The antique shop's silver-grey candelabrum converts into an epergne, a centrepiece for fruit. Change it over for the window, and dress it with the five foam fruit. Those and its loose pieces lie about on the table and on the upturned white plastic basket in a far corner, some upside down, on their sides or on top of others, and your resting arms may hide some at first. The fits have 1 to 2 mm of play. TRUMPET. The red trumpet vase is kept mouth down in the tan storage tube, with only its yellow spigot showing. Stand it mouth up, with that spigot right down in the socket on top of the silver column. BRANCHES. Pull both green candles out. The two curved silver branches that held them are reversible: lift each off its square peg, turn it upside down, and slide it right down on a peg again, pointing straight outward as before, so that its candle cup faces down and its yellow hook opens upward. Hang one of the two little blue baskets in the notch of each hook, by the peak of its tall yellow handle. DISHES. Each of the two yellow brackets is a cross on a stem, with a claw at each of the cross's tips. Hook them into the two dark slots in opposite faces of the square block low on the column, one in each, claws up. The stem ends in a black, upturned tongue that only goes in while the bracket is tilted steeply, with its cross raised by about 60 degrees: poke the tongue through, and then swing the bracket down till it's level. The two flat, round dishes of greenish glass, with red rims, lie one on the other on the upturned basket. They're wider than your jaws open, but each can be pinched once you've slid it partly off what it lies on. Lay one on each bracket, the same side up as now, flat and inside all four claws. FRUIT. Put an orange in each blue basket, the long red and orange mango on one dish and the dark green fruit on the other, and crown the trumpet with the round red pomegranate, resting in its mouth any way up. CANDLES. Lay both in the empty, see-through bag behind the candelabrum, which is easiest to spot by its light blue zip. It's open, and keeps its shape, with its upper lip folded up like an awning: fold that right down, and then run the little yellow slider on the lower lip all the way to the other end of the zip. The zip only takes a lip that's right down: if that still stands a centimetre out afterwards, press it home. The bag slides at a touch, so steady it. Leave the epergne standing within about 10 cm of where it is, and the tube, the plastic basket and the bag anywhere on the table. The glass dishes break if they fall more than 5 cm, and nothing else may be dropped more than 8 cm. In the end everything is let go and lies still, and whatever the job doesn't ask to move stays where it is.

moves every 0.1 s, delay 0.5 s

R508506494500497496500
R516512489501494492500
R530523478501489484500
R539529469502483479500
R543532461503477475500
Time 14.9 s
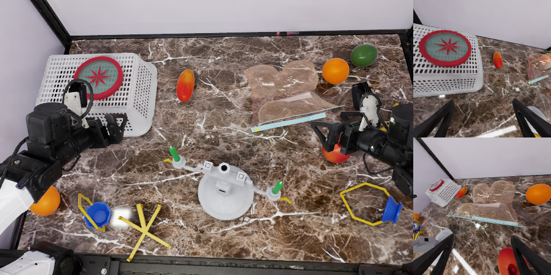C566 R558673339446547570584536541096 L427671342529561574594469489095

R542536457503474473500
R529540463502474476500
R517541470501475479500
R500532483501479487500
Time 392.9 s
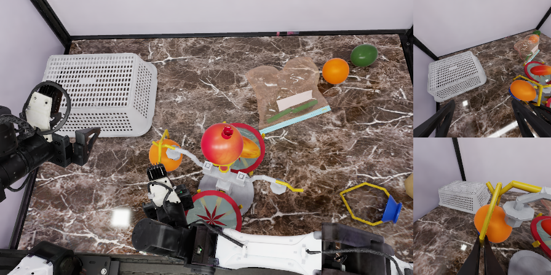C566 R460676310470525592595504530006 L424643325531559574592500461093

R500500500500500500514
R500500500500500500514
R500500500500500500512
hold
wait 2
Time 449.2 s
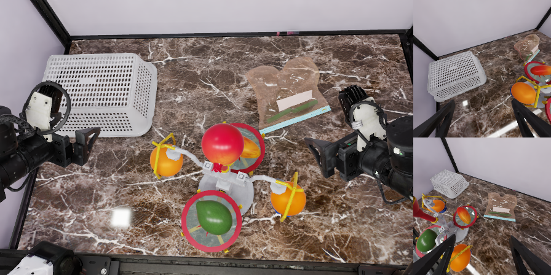C566 R548639317458555572588507546090 L424643325531559574592500461093

R507506492498496497500
R499505493499495498500
R497504494499496498500
R498503494499497498500
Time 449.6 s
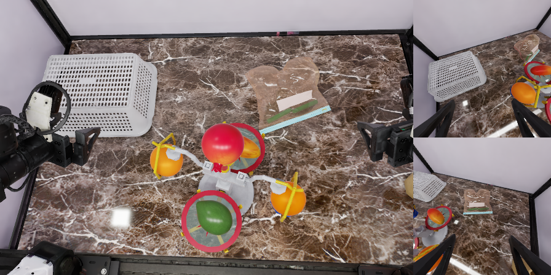C566 R574641322476557579596503527090 L424643325531559574592500461093

R499501495500497498500
R499500495500497498500
R499500496
R499501498
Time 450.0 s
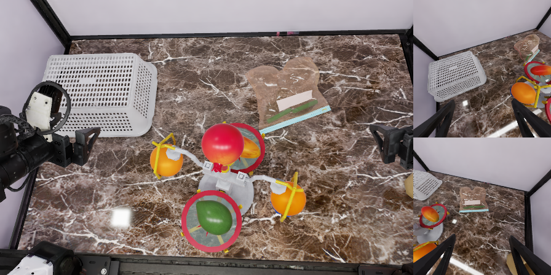C566 R578642321477558578596502527090 L424643325531559574592500461093

hold
hold
hold
hold
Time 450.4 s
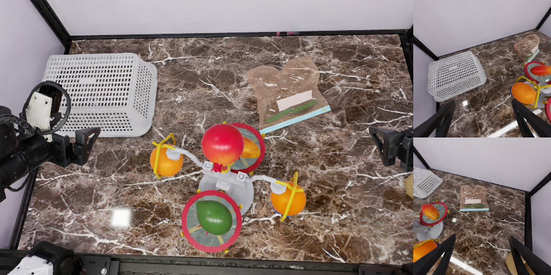C566 R578642320476559577596501529090 L424643325531559574592500461093

hold
hold
hold
hold
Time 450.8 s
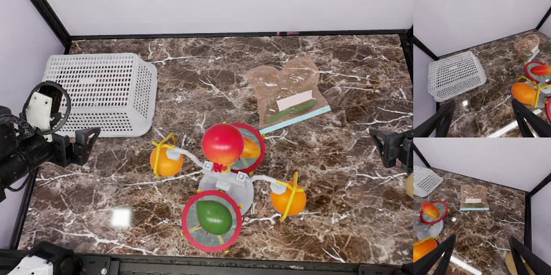C566 R578642320476559577595500530090 L424643325531559574592500461093

hold
hold
hold
hold
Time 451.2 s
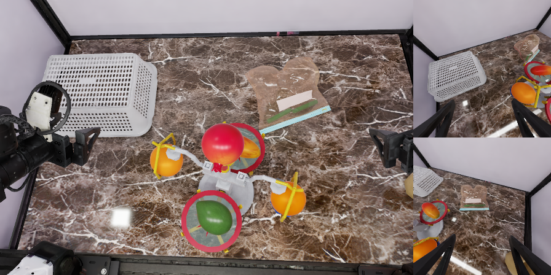C566 R578642320476559577595500530090 L424643325531559574592500461093

hold
hold
hold
hold
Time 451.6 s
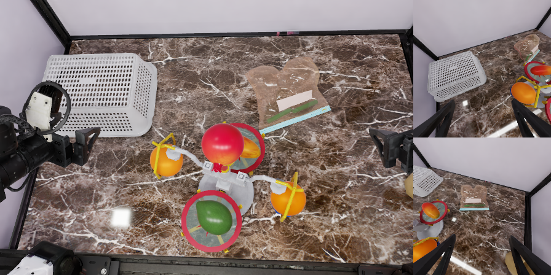C566 R578642320476559577595500530090 L424643325531559574592500461093

done
